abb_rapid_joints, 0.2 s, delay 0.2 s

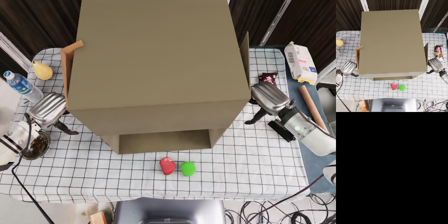R joints 52 -55 -4 -79 -89 56 34, 490 -260 262, 0 64 -77, 86 39 33, 105, tips -18 63 141, -24 158 141, -27 81 82, -41 81 70, -57 80 61. L joints -61 -58 26 -83 77 71 -30, 471 251 259, 10 -51 -86, 87 -36 32, 102, tips -17 61 142, -10 153 146, 9 80 89, 27 80 84, 43 78 76. Camera 207 -32 882, 40 1 -92, -2 -100 -2
T_ROB_R: MoveAbsJ [52.0,-55.1,-3.8,-78.9,-89.2,55.9,34.4], vmax, fine, tool0;
T_ROB_R: g_MoveTo 104.8;
T_ROB_R: Set_thumb [-18.0,62.8,140.8];
T_ROB_R: Set_index [-23.5,157.9,140.7];
T_ROB_R: Set_middle [-26.8,80.9,81.6];
T_ROB_R: Set_ring [-41.4,81.3,70.3];
T_ROB_R: Set_little [-56.6,80.1,60.7];
T_ROB_L: MoveAbsJ [-60.8,-57.8,25.9,-82.7,77.2,70.7,-30.3], vmax, fine, tool0;
T_ROB_L: g_MoveTo 102.2;
T_ROB_L: Set_thumb [-17.1,60.7,142.0];
T_ROB_L: Set_index [-9.8,152.6,146.3];
T_ROB_L: Set_middle [9.5,80.4,89.4];
T_ROB_L: Set_ring [26.7,80.5,83.7];
T_ROB_L: Set_little [43.5,77.5,76.1];

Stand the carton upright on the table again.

T_ROB_R: MoveAbsJ [52.9,-55.3,-3.8,-79.9,-88.1,54.5,33.0], vmax, fine, tool0;
T_ROB_R: g_MoveTo 106.0;
T_ROB_R: Set_index [-23.5,158.1,140.6];
T_ROB_L: MoveAbsJ [-61.8,-57.6,26.3,-84.4,76.1,68.8,-28.9], vmax, fine, tool0;
T_ROB_L: g_MoveTo 103.0;
T_ROB_L: Set_thumb [-17.1,60.6,142.0];
T_ROB_L: Set_index [-10.0,153.3,146.1];
